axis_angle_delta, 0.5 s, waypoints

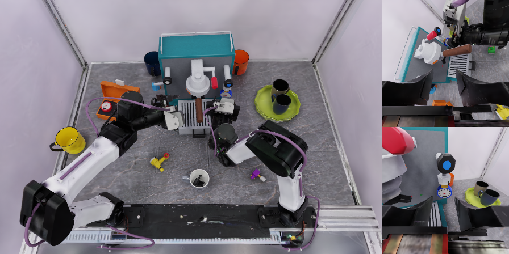R 397 -91 165, 97 -20 15, -20 -98 -1, 61. L 313 71 254, 48 -84 -24, -70 -20 -69, 60. Camera -162 11 952, 49 3 -87, 1 -100 -2

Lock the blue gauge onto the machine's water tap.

right position: 2.5 -0.5 0.3; rotation: -0.54 -0.28 0.80 0.4; gripper: 6.2
left position: 0.0 0.0 0.0; gripper: 6.0
